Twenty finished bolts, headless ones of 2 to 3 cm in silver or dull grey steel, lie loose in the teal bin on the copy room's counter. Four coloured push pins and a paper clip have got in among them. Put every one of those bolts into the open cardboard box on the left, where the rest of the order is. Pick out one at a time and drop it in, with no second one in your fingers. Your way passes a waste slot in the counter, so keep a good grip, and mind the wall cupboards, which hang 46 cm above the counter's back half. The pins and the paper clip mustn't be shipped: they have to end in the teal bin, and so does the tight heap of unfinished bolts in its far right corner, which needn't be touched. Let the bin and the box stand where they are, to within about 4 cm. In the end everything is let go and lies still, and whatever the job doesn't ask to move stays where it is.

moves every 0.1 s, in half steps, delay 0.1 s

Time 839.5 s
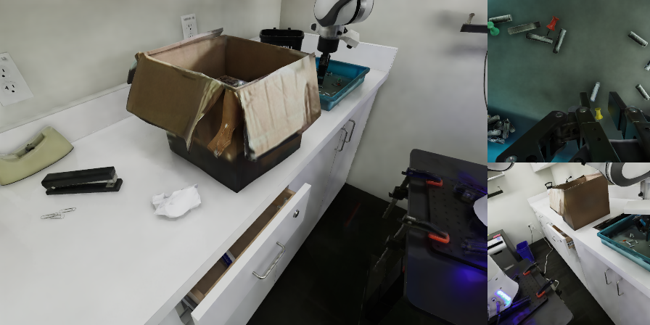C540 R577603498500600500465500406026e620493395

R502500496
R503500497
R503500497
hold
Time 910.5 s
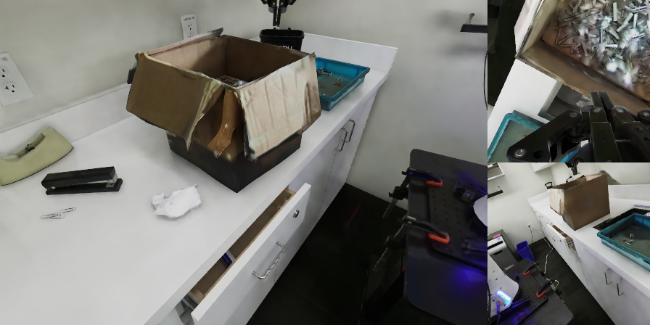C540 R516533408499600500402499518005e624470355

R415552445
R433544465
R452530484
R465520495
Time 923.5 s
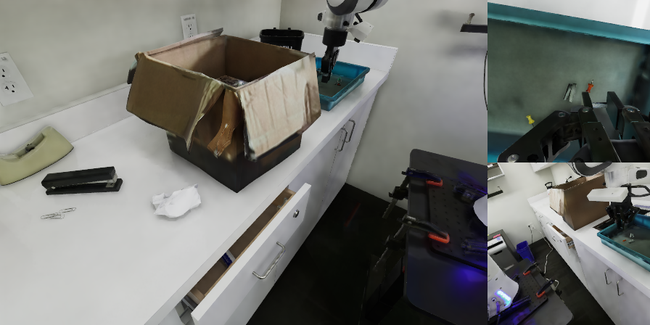C540 R573590471501600500449500414022e627475376

R472388474
R451356449
R437340431
R423344414
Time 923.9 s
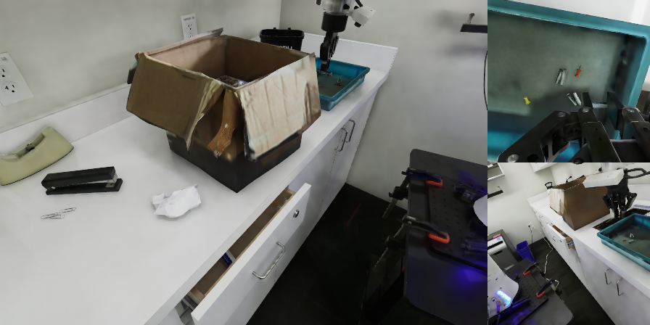C540 R568576468500600501449501414022e630472371

R414354405
R406370397
R401382395
R395398390
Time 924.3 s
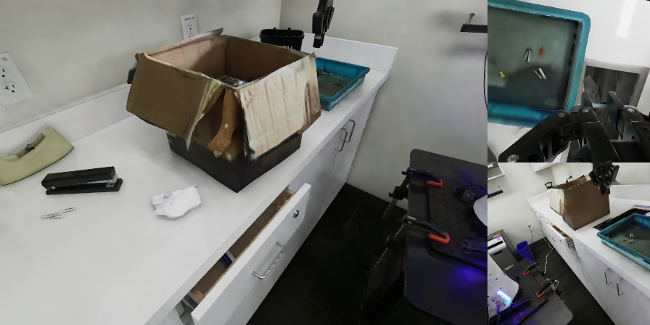C540 R554554453499600501450500414022e634467364

R391406388
R385422385
R382430384
R376450381
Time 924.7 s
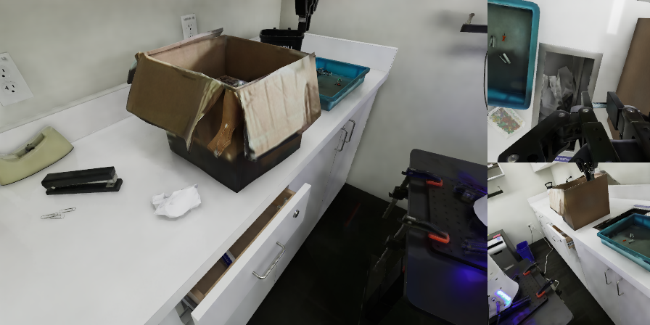C540 R537540434499600501450500414022e633467360

R372464381
R368492384
R365514387
R380534403
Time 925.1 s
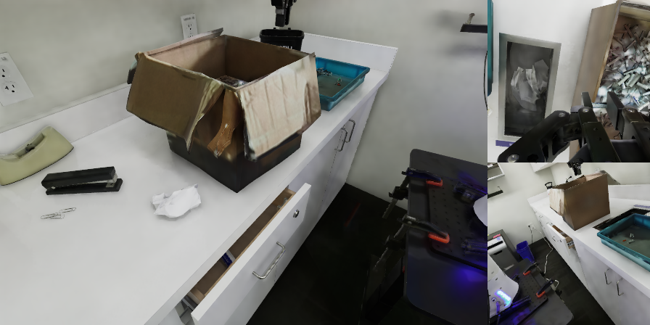C540 R519534414498600501450499414022e628468357

R395544418
R421542446
R441536466
R461522489
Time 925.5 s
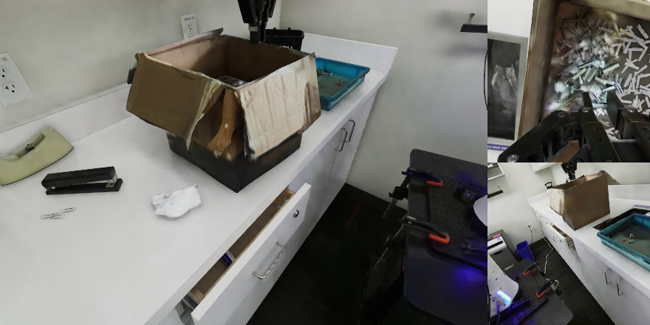C540 R506539399500600500450500414022e619472356

R474510499
R482504505
R485502504
R487502505
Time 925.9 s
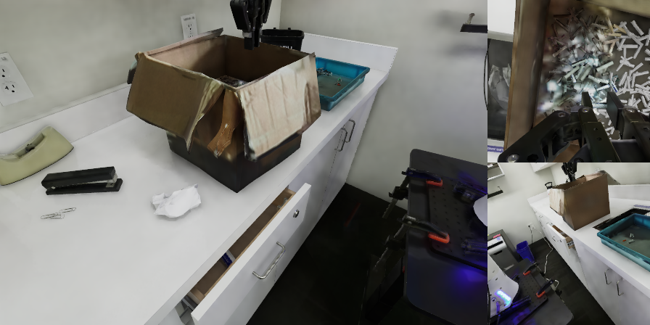C540 R503541398500600500449500414022e616474356

R489504504
R492504503
R497504501
hold
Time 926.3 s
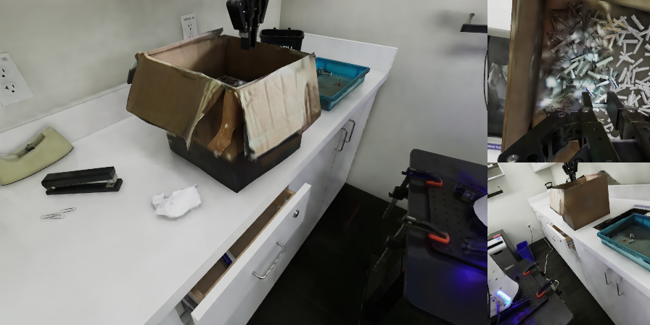C540 R502541399500600501449501414022e615475356

hold
R503498497
R503498497
R503498497
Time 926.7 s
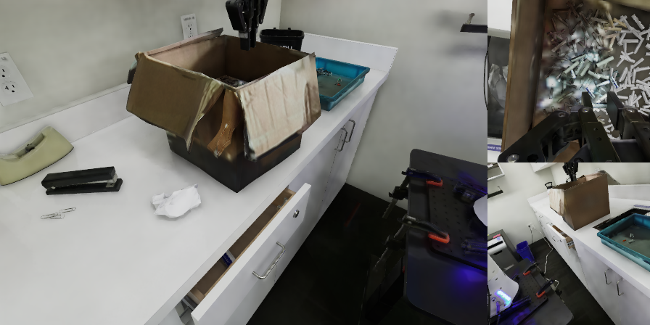C540 R501542399501600500449501414022e614475357

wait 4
R503498499499500502522
R503498499499500502522
R503498499499500502522
R503498497499500502514
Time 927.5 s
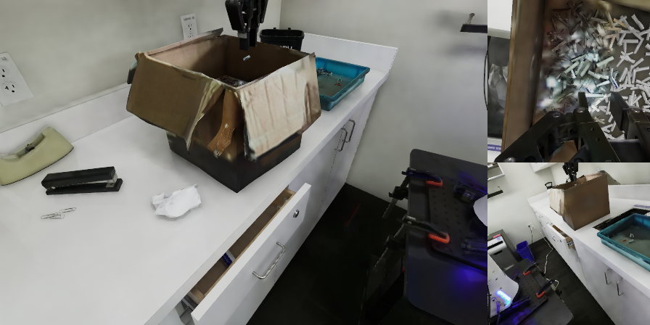C540 R502542399501600500449501414034e614475357

R512490508497508501505
R522484519498516499500
R549472547498526499500
R570462572498532499500
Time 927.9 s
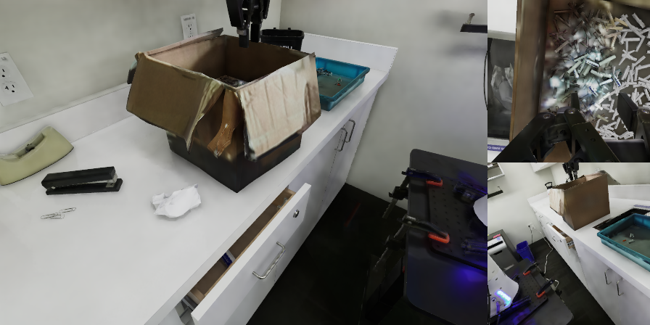C540 R503540401500600500445501416044e616474357

R594468603500536500500
R612478620497540501500
R619506628497544501500
R619528628497548501500
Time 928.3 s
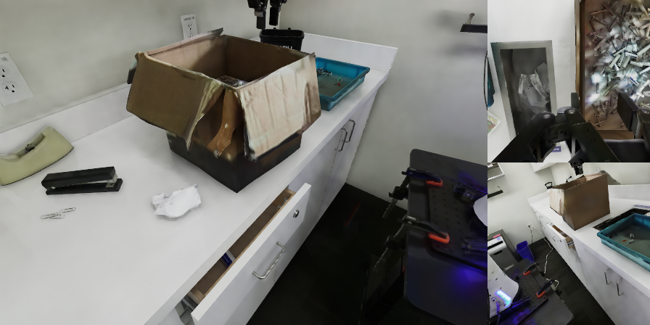C540 R515534417501600501431501428044e621472359

R609554621497550501500
R598572618498552504500
R587592613497552505500
R583602611497552505500
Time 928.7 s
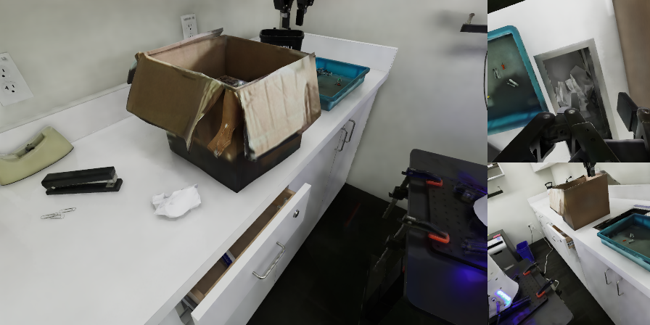C540 R533541438502600501415502448044e626470363

R576614608498552504500
R569622609500550504500
R557636606500548504500
R552644603501548503500
